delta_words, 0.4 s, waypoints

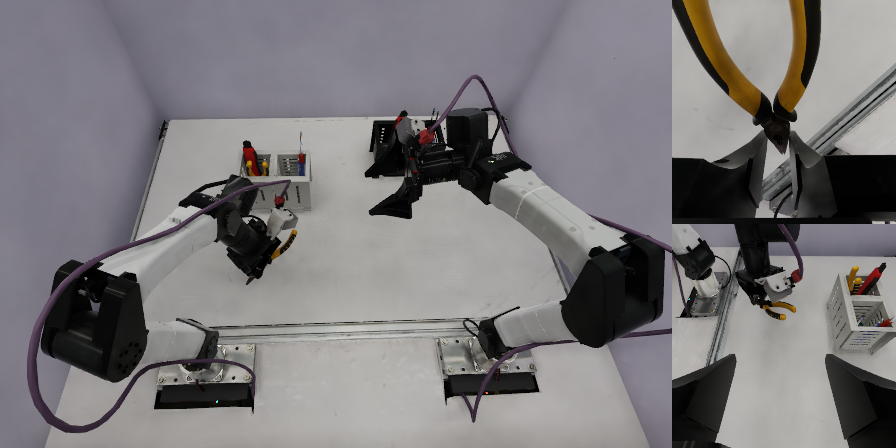R 83 577 438, -98 19 -6, -6 1 100, 89. L -170 767 356, 31 95 11, 67 -13 -73, 20. Camera 858, 1 85 53, 100 -2 0

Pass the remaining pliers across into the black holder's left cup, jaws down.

R right 0 tipaway 0 open 1 L right 76 up 66 away 39 tipaway 11 cw 11 tipright 20 close 20
